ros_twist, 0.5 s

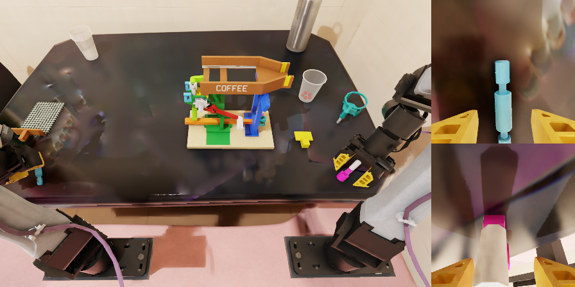R 184 -327 27, -28 38 -88, -81 -59 1, 44. L 207 475 29, 38 -12 -92, 44 -85 29, 37. Camera -81 11 547, 57 -1 -82, -1 -100 0

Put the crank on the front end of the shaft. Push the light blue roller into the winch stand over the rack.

right_twist: {linear: {x: 0.000, y: 0.000, z: -0.001}, angular: {x: 0.00, y: 0.00, z: 0.00}}
right_gripper: {position: 0.044}
left_twist: {linear: {x: -0.001, y: -0.001, z: 0.000}, angular: {x: 0.00, y: 0.00, z: 0.00}}
left_gripper: {position: 0.038}
